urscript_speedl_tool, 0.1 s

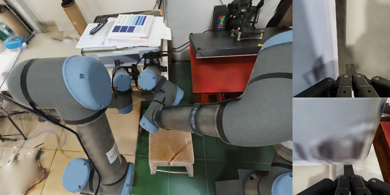R -47 707 583, 9 66 75, 100 -2 -9, 1. L -280 716 604, -32 59 74, -2 77 -63, 2. Camera 936, -13 87 48, 99 15 0

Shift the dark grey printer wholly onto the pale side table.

speedl(in_tool([-0.005, 0.000, 0.004, 0.00, 0.00, 0.00]), a=5) # right
rq_move(255) # right
speedl(in_tool([0.000, 0.000, 0.000, 0.00, 0.00, 0.00]), a=5) # left
rq_move(249) # left
